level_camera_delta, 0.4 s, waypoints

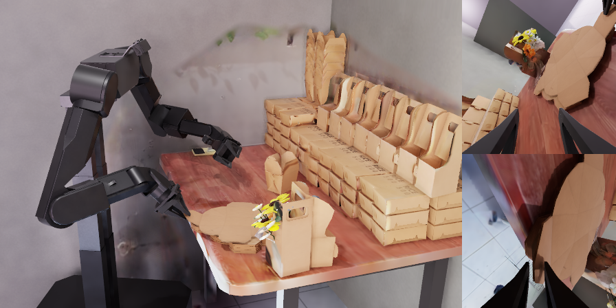R -148 791 1587, 70 71 -3, 71 -70 -6, 17. L 6 694 1826, 26 13 -96, -56 83 -4, 44. Camera 835, 0 34 94, 100 0 0

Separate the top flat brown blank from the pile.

R510496501501499493501 L500500500500500500499
